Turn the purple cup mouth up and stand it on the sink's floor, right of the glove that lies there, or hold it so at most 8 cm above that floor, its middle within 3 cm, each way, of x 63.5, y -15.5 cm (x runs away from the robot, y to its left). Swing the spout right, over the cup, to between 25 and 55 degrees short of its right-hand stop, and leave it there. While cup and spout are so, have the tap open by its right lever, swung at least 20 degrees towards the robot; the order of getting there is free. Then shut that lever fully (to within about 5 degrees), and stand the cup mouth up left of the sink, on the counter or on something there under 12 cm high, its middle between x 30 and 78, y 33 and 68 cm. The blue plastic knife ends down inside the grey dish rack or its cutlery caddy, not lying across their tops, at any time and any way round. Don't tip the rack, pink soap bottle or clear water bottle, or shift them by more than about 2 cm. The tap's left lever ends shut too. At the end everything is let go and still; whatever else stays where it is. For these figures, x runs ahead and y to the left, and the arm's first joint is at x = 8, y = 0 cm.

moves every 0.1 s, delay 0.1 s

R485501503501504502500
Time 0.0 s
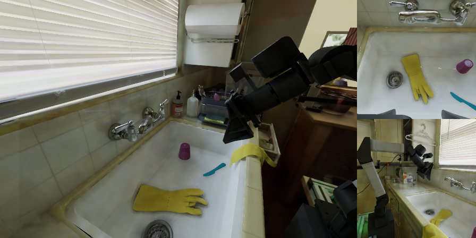C526 R536556338435569532542498591074

R471502506503508503500
R470503506502508503500
R464506508503511504500
R463506511503514505500
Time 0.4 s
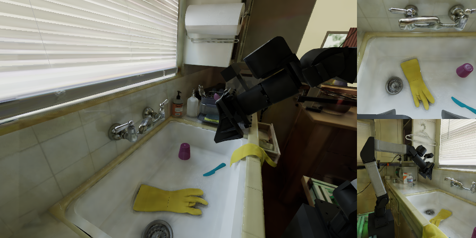C526 R528556339435566536546497589074

R456504513504516506500
R464503510503512505500
R465503512503513505500
R464503513504514505500
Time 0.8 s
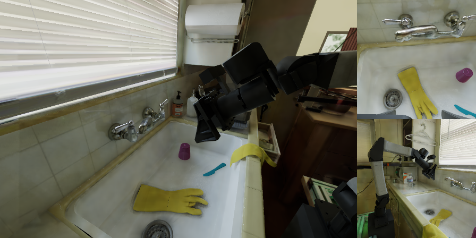C526 R517558341436562546556496583074

R455504512504516506500
R465506509503512505500
R467507509503513504500
R467506511503514504500
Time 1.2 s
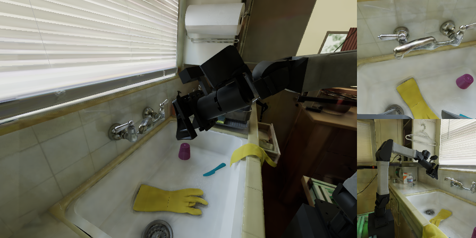C526 R505558343439557555564496576074

R457505512504516506500
R467509507503512504500
R469512507503512503500
R468512510503514503500
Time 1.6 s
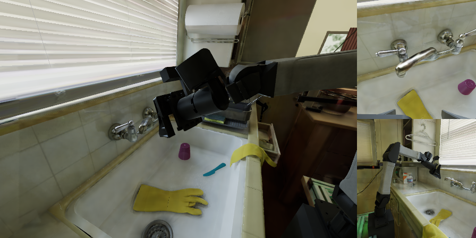C526 R494558346443552563573497569074

R459510512504515504500
R471513507503512502500
R475518511502510500500
R476520517502510499500
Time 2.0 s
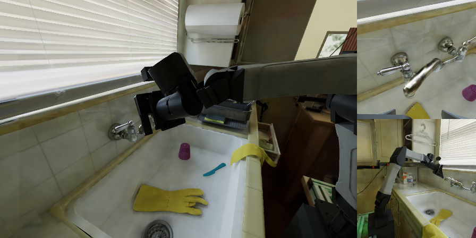C526 R482558348447546571580499560074

R476518519501509499500
R480524523500507497500
R487530529499505495500
R493530533499503495500
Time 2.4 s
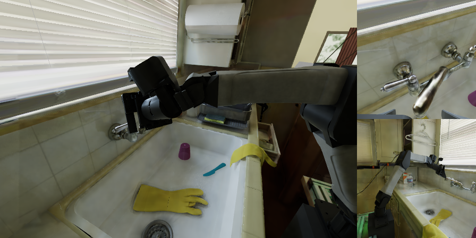C526 R472559354449542575583502556074

R498530532499500494500
R510526525499494494500
R517520520499489496500
R528517516499483496500
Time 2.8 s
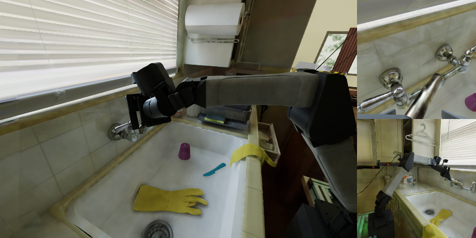C526 R475567364449545573582500558074

R536503516500479498500
R529493517502483500500
R528491522503482501500
R526492527503480502500
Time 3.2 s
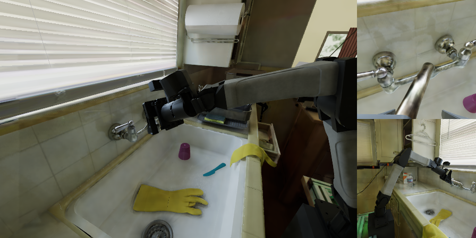C526 R484567367439547563571500570074

R523496520502483501500
R524496527502482501500
R522496530503479501500
R517498523502482501500
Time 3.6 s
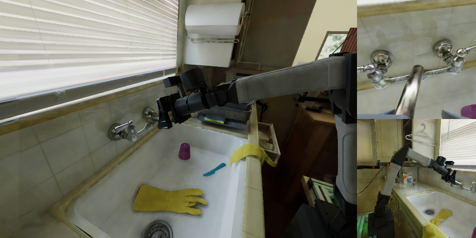C526 R491567375427547550557501582074

R517498528502481501500
R514499528502480500500
R510500522502481500500
R504502524502483499500
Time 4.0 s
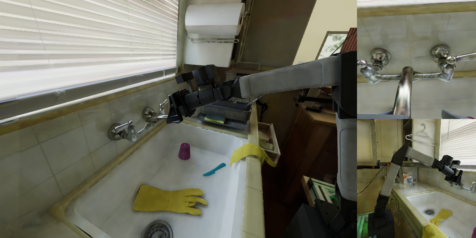C526 R496564385419545538543502590074

R500508522501485499500
R498511521500486498500
R499511521500489498500
R500511517500492498500
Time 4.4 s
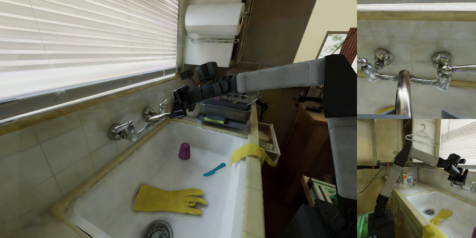C526 R496564391414544525528502596074

R499510515500494498500
R498511513500495498500
R498511514500496499500
R498511515501496499500
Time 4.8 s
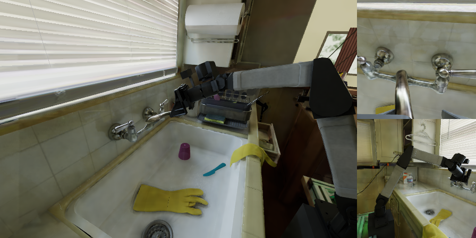C526 R495564393413545520523502597074

R498510516501497499500
R498510517501497499500
R498510514
R498510511
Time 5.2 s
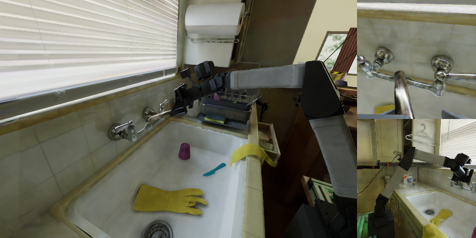C526 R495564396412545517520502598074

R499510508
R499510507
R499511507
R499511507
R499510507
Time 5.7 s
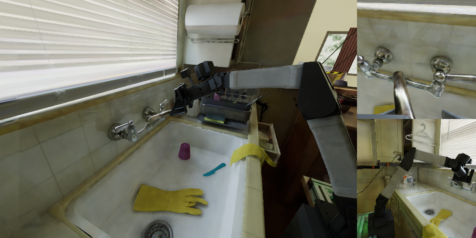C526 R495564396412544516519501598074

R500509506
R501508505
R502504503
R502502502
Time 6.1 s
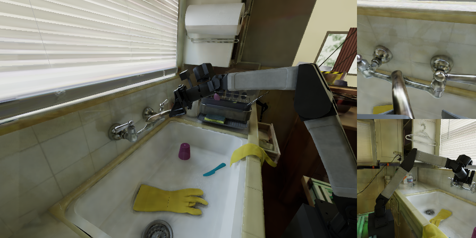C526 R494566397412544516518501598074

R502502502
R502502502
R502502502
R502502502
R502502501
R501502501
R501502501
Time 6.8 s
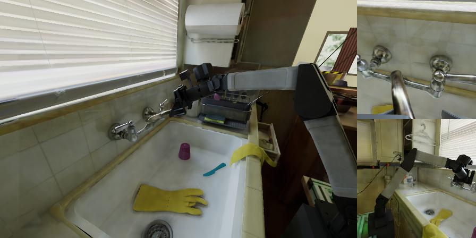C526 R494565398412544516519501598074

R501502500
R501502500
R501502500
R514494497
R527485495
R541484493500498497500
R547475489501495496500
R532468485502493498500
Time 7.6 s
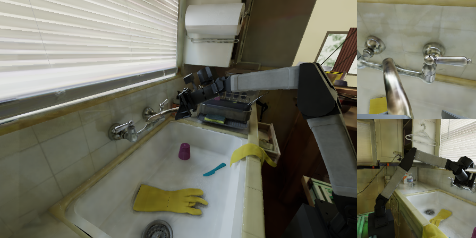C526 R505570402416550520523501597074

R526479481502488496470
R524496478501485493470
R521505476500484492484
R521509478499483491506
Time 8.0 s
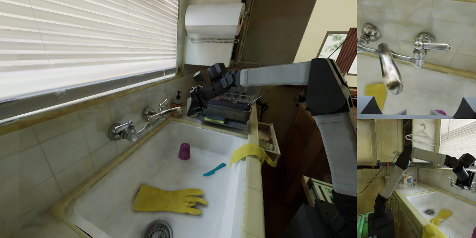C526 R515570403419556518518495598044

R524514482500482490500
R523518484499482489500
R523524486499482488500
R523529486498482488500
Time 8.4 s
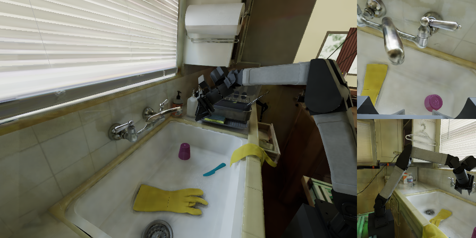C526 R525576404425566511506489599044

R523529485497482488500
R524527487498483488500
R525525489499483487500
R524523490500484488500
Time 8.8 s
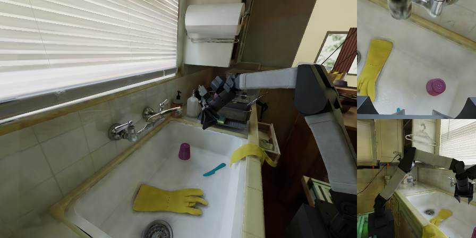C526 R535587405435576502491490599044

R524523491500484487500
R524525492500485487500
R523524493500485488500
R523525494500485488500
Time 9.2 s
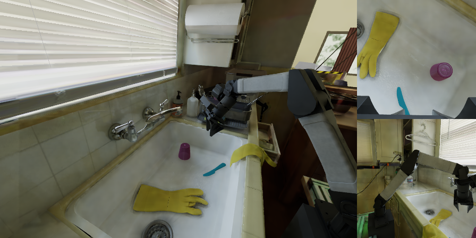C526 R544598406447585496478490597044

R524525496501485487500
R521524496501486488500
R521525497501486487500
R522527496501486487500
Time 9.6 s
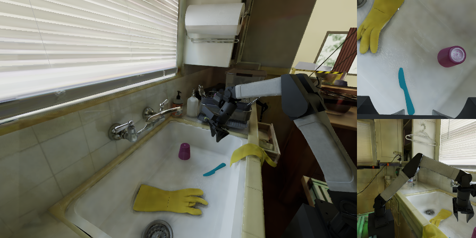C526 R554607408461592494465491593044

R520527495500487488500
R520528493499487488500
R516526494499488489500
R513522494499489491500
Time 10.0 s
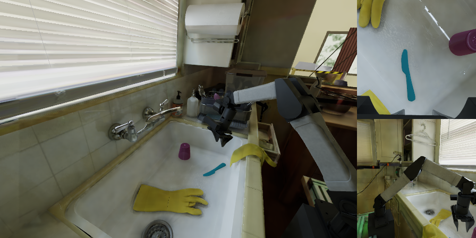C526 R562616409475597492454495588044

R509518494499491493500
R505513494499493495500
R502510495499494497500
R499509494498495498500
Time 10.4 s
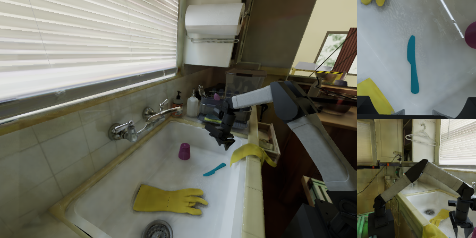C526 R567621410484598492447498585044

R498509493498495498500
R498509493498496498500
R498509492498496499500
R498508492497496499500
